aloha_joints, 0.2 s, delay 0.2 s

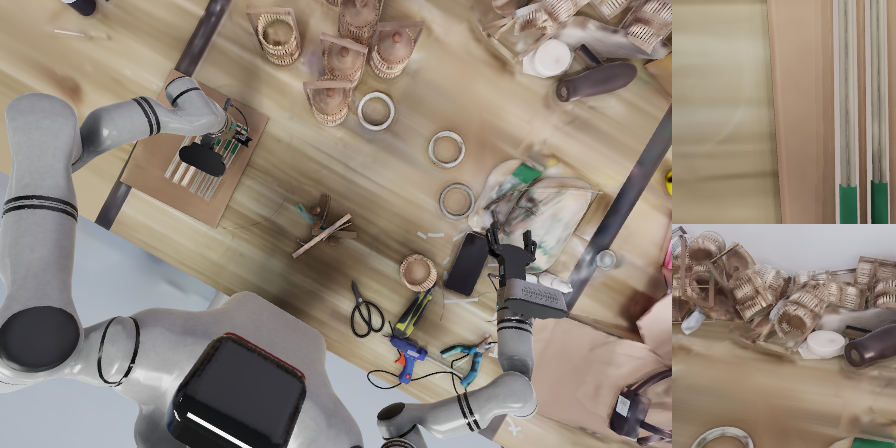R joints 1 122 -55 -96 -128 -66 127, 429 -332 197, 79 20 -58, 25 -97 1, 66. L joints -43 -82 155 58 97 50 -30, 314 319 19, 0 0 -100, 0 100 0, 9. Camera 295 20 961, -5 -3 -100, 50 -86 0
[-0.748, -1.431, 2.705, 1.010, 1.688, 0.876, -0.524, 0.14, 0.010, 2.124, -0.957, -1.676, -2.233, -1.150, 2.208, 1.00]

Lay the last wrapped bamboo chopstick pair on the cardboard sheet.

[-0.743, -1.442, 2.710, 1.003, 1.696, 0.865, -0.529, 0.35, 0.010, 2.124, -0.957, -1.676, -2.233, -1.150, 2.208, 1.00]
